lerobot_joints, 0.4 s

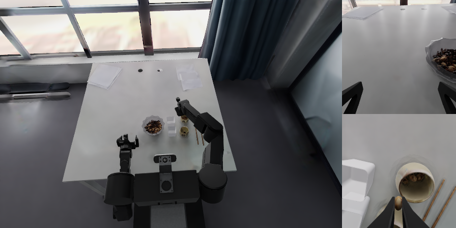R joints -66 15 77 -47 -71 -14 71, 614 -141 108, 13 3 -99, 30 -95 1, 10. L joints -6 -8 4 107 7 -2 -32, 433 254 125, 94 0 -34, -1 -100 -3, 99. Camera -176 -9 1321, 55 -3 -83, -6 -100 0
{"right_j1.pos": -65.9, "right_j2.pos": 15.5, "right_j3.pos": 76.6, "right_j4.pos": -47.1, "right_j5.pos": -70.6, "right_j6.pos": -13.6, "right_j7.pos": 71.4, "right_grip.pos": 10, "left_j1.pos": -5.9, "left_j2.pos": -8.0, "left_j3.pos": 3.5, "left_j4.pos": 107.0, "left_j5.pos": 7.1, "left_j6.pos": -2.2, "left_j7.pos": -31.5, "left_grip.pos": 99}

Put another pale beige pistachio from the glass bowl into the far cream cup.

{"right_j1.pos": -65.6, "right_j2.pos": 16.5, "right_j3.pos": 76.1, "right_j4.pos": -43.3, "right_j5.pos": -71.3, "right_j6.pos": -11.1, "right_j7.pos": 70.7, "right_grip.pos": 6, "left_j1.pos": -5.9, "left_j2.pos": -8.0, "left_j3.pos": 3.5, "left_j4.pos": 107.0, "left_j5.pos": 7.1, "left_j6.pos": -2.2, "left_j7.pos": -31.5, "left_grip.pos": 99}
